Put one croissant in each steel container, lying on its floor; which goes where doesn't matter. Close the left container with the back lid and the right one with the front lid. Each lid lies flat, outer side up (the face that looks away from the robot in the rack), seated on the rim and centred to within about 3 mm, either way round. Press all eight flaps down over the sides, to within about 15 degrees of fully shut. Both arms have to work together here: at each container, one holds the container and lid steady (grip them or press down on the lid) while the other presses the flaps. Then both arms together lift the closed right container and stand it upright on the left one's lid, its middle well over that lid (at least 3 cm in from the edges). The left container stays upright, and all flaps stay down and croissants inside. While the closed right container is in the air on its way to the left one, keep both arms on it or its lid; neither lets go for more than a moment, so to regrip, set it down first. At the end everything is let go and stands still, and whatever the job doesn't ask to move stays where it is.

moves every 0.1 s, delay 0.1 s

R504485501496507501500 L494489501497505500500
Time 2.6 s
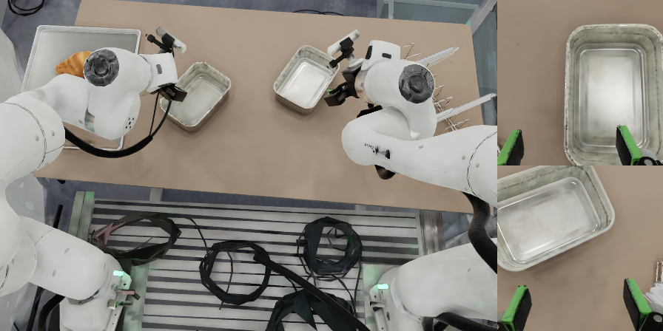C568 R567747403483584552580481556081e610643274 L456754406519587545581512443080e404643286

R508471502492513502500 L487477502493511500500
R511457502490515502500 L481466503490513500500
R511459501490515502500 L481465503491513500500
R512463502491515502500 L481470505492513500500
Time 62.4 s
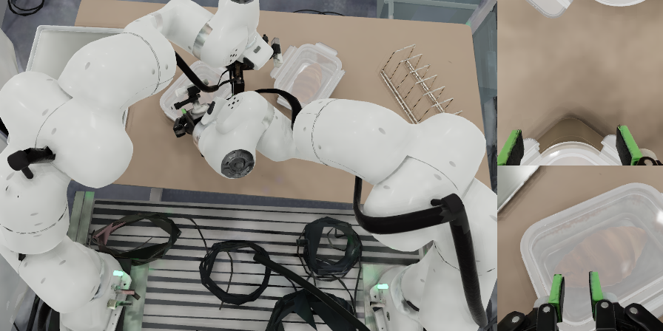C568 R469762392463563568588500548022e571657305 L497770414494600499513499401080e436658325

R502509498 L493504501
R502509498 L495501501
R502509498 L496499502
R502509499 L497498502
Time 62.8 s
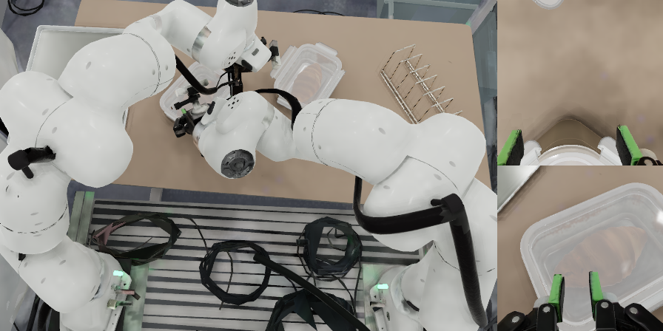C568 R469762392463563568588500548022e571657305 L496771413494600498514499401080e436658325

R502509498 L497498502
R502509498 L497498502
R502509499 L497498502
R502509498 L497498502
R502509498 L498498501
R502509498 L499498501
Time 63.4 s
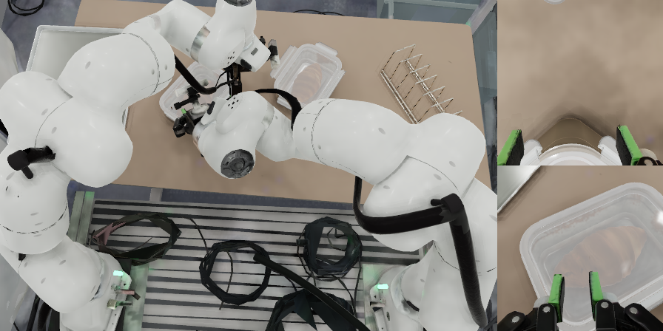C568 R469762392463563568588500548022e571657305 L496771414493600498514499401080e436658325

R502509498
R502509498
R502509498
R502509499
R502509499 L498500500500500500478
R502509498 L496500500500500500478
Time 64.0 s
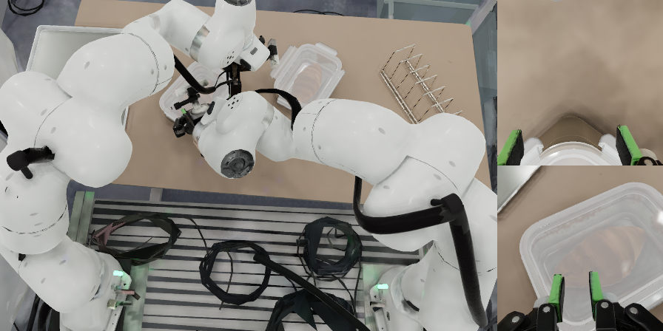C568 R469762392463563568588500548022e571657305 L495771414493600499514500401079e436657325

R502509498 L496500500500500500480
R503509499 L497501499500500500489
R503509499 L499502499
R503509499 L499502498
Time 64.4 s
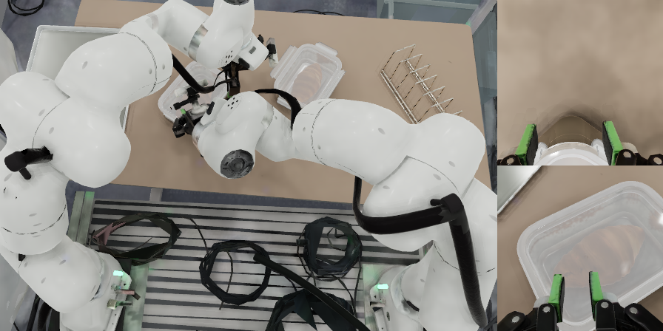C568 R469762391463563568588500548022e571658305 L495770414494600499514500401058e435657325

R503509499 L499502498
R503509499 L499502498
R503509499 L499502498
R503509499 L499502498
R503509499 L499502498
R503509499 L499502498
R503509499 L499502498
R503509499 L499502499
R503509499 L499502499
R506496495498501499540 L499502499499500501509
R509483490498501499540 L499501499499500501509
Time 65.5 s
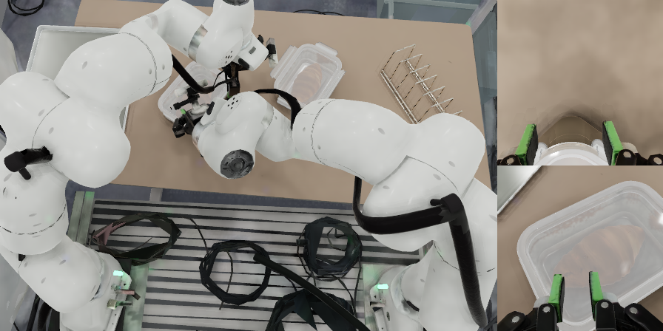C568 R469762391463563568588500548023e572657304 L495771414494600499514500401059e435657325

R519478485499500499540 L502486501500500500507
R525478484500500500540 L506468504
R531491497498501499539 L503459501
R531495513497501499530 L500463499
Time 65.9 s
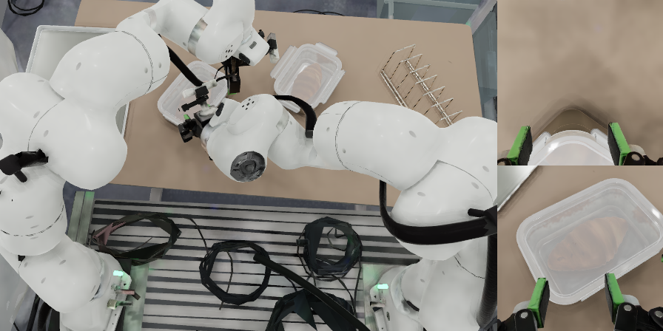C568 R476756386464565567588500547055e579652301 L495763414494600499514500401068e434656323

R530496523497501499522 L497477501500502494500
R530496520497501499513 L495486500500503487500
R528494517497501499500 L491491499500504483500
R529494517497501499500 L491491497501505483500
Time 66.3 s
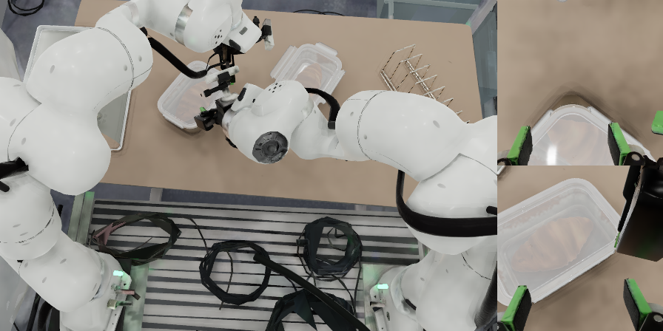C568 R489755393466568565589501545081e585650301 L493754415505600499511498401068e428652319

R530495519497500499500 L495491496501505483500
R529496518497500498500 L493492497501504483500
R529495518497501499500 L492491498500504484500
R529495519497501499500 L495489498501505484500
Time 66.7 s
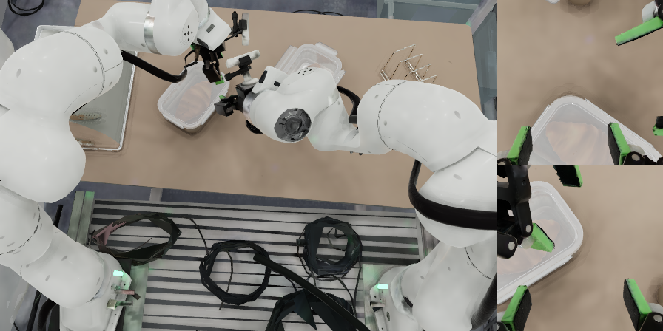C568 R501753401468572562590501544081e590648302 L489751413528596498504497400068e421648314

R529495518497500499500 L509489498501504487500
R529495519497501499500 L520490498500502491500
R529495518497501499500 L531493500500502494500
R529495518497501499500 L532495503501502493500
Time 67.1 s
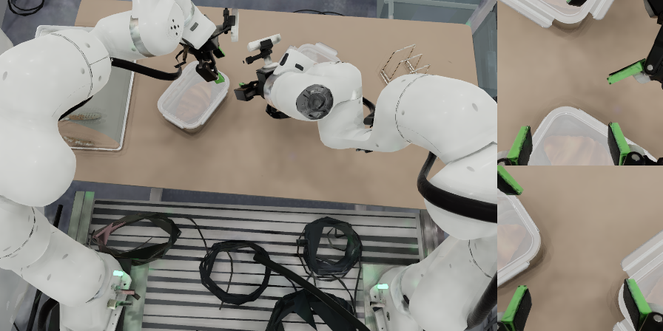C568 R514752409471575560590501543081e594648302 L493747412542590496499496400068e419647313

R529495518496500499500 L531497504501502493500
R528495517497500499500 L531497503500502493500
R528495518497500499500 L532495503500502494500
R530495518497501499500 L532495503500502494500
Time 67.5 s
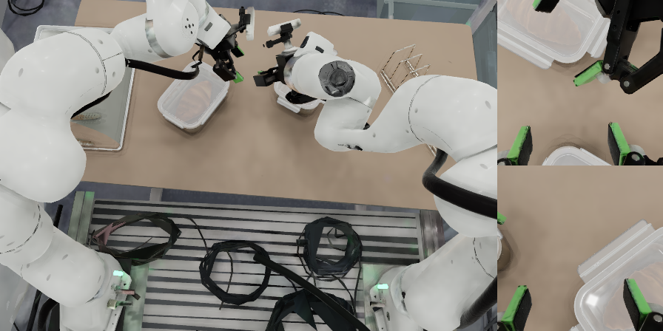C568 R526750417473578557591502541081e598647302 L505747412550586495496496400068e422649315

R528496519497501499500 L531495503501501494500
R525496520497500499500 L532495503501501493500
R523498524494501498500 L526497503500502493500
R520500527490503496500 L523497502500502494500
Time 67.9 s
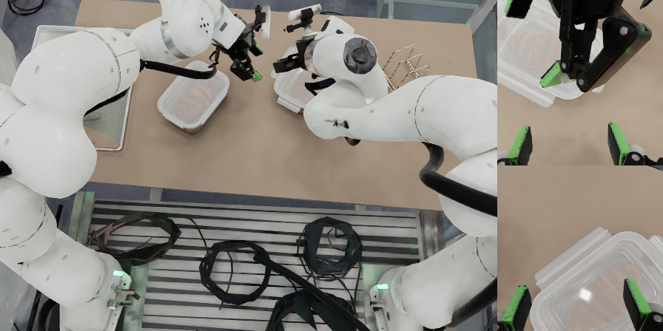C568 R538750425475581553592502540081e599647303 L517745412557582494494497400068e425651318

R514502531487504494500 L515497503500502494500
R512503531487504494500 L512496501501502494500
R506502521491503497500 L506498502500501496500
R504501515491503497500 L507498501500501496500
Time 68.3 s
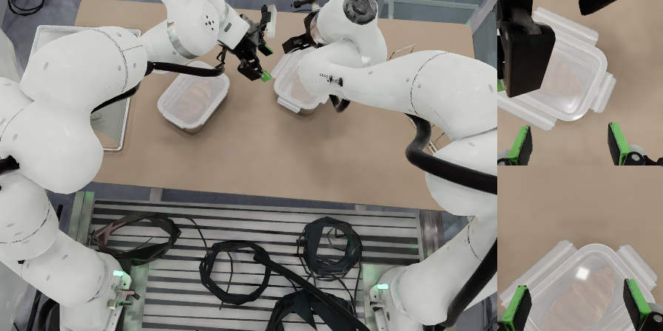C568 R545751436483590539594503534081e597650310 L522745412563578493492498400068e427652320

R505501512488504495500 L509497501500501494500
R505499515485505494500 L510497502500502493500
R503499514485505494500 L509498502501502494500
R502500509485505494500 L510496502501502494500
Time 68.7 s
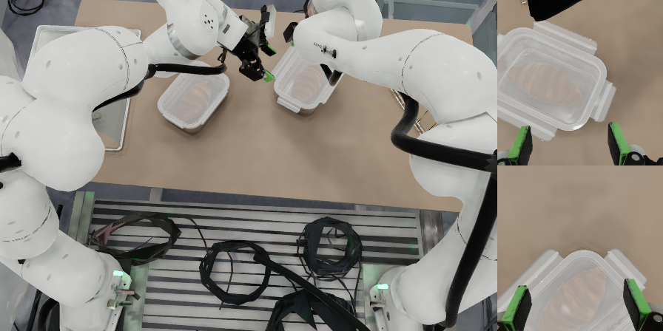C568 R547753440491597523596502527081e593655319 L524745412568573492490498401068e427652321

R503500509485505494500 L510496501500501494500
R502499508491503496500 L506498501500501496500
R500501505496501499500 L505498502500501497500
R500502502499501500500 L507496502500501496500
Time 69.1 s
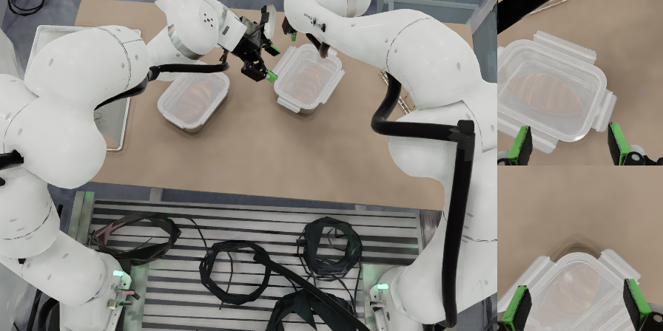C568 R548754443499600507598500522081e589662328 L527745412572569491489499401068e427653323

R501503501 L507497502500501496500
R501504502 L506498502500501496500
R500504501 L506497501501502496500
R500504501 L506496501501501496500
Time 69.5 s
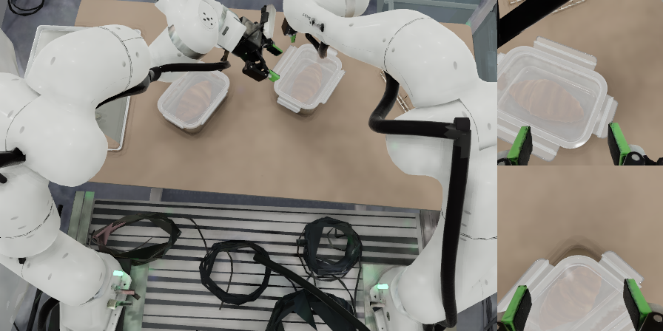C568 R548756443499600505598500521081e589663329 L528744412574566490487499401068e428654323

R500502501 L505498501
L503498501
R500497501 L502498501
R500497500 L502498502
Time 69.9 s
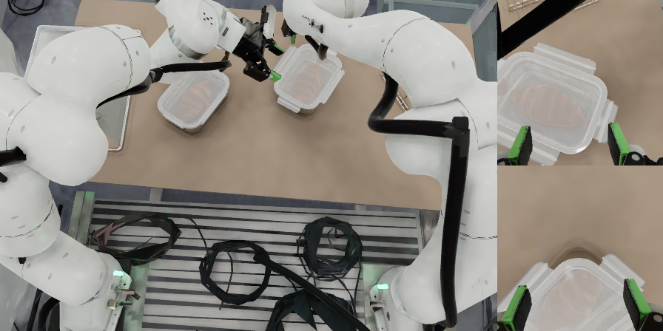C568 R548757443499600506598500521081e589663329 L529744412576564490487500401068e428654324

L502498501
L502498501
hold
hold
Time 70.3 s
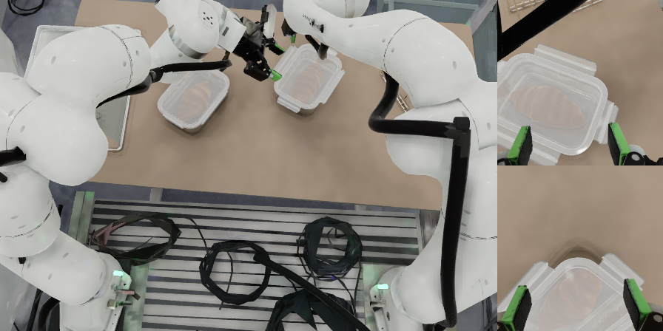C568 R548757443499600506598500521081e589663329 L530744412576564490487500401068e428654324

hold
hold
hold
L507511499500500500460
L513522498500500500460
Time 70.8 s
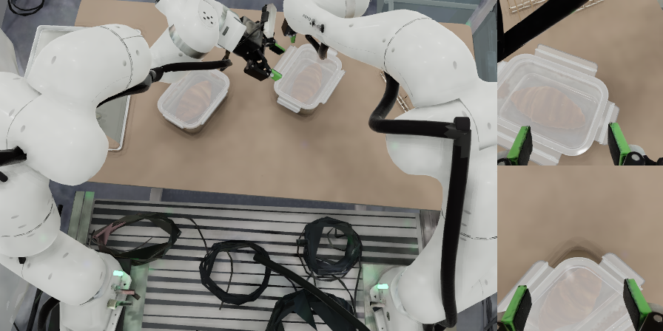C568 R548756443499600506598500521081e589663329 L530744412576564490487500401066e428654324

L517530499500500501460
L516527500500500500460
L509516500500500500460
L504511500500499500461
